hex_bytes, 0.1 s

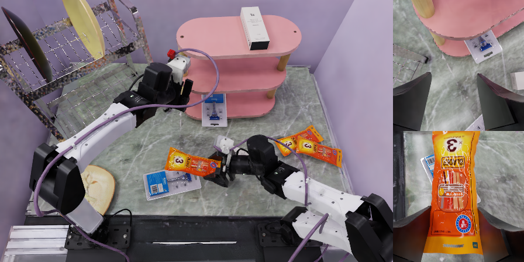R 51 821 363, -92 34 21, 21 -3 98, 63. L -48 716 574, 41 52 75, 88 0 -48, 65. Camera 958, 1 85 52, 100 -1 0

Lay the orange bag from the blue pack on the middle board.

80387979275F824843BB38008008008008008003D9
